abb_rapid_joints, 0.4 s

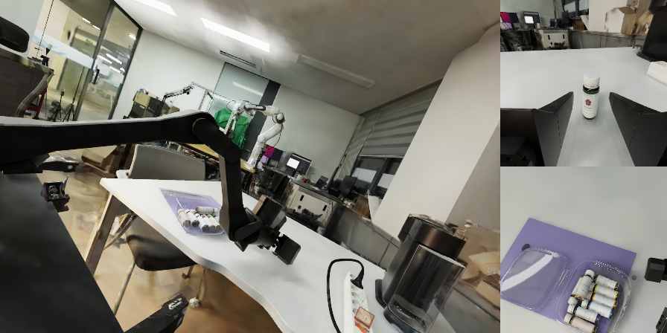R joints -22 153 92 48 -17 -4, 625 -196 61, 97 -7 -22, -8 -100 0, 44. Camera -10 -404 305, 83 55 -9, 54 -75 39
MoveAbsJ [-21.8,153.3,92.3,48.0,-17.0,-4.0], vmax, fine, tool0;
g_MoveTo 44.3;

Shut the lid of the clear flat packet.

MoveAbsJ [-22.0,149.1,88.5,47.7,-17.1,-4.1], vmax, fine, tool0;
g_MoveTo 45.1;
